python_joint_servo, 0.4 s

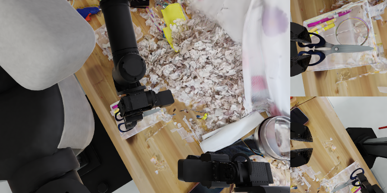R joints -78 -87 92 -117 -4 -29 82, 247 -312 193, -29 19 -94, 55 84 0, 13. L joints 108 169 68 -109 163 -2 74, 158 -66 56, -20 4 -98, -24 -97 1, 26. Camera 151 -223 943, 13 22 -97, 86 -51 0
right.servo_j([-1.353, -1.526, 1.611, -2.045, -0.076, -0.509, 1.425])
right.gripper.move(0.013)
left.servo_j([1.878, 2.955, 1.183, -1.905, 2.846, -0.027, 1.287])
left.gripper.move(0.026)

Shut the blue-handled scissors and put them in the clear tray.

right.gripper.move(0.014)
left.servo_j([1.903, 3.006, 1.197, -1.800, 2.821, 0.106, 1.304])
left.gripper.move(0.015)
